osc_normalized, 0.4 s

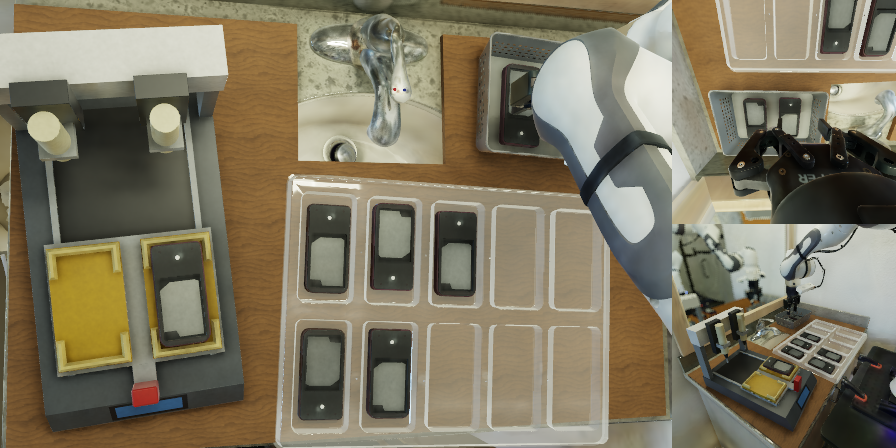R 661 -195 102, 1 0 -100, -1 100 0, 66. Camera 435 236 868, 8 -23 -97, 6 -97 23

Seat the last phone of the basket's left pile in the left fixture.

[0.066, -0.030, -0.009, 0.012, -0.010, -0.014, -0.51]
